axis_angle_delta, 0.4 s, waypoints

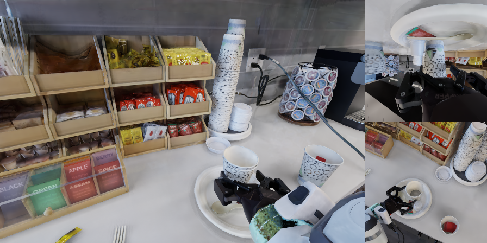R 510 267 86, 87 -39 -30, 41 91 0, 88. Camera 277 549 416, 79 -39 -48, -43 -90 2

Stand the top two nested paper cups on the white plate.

position: -4.0 1.5 3.2; rotation: 0.46 0.78 -0.41 1.9; gripper: 8.8
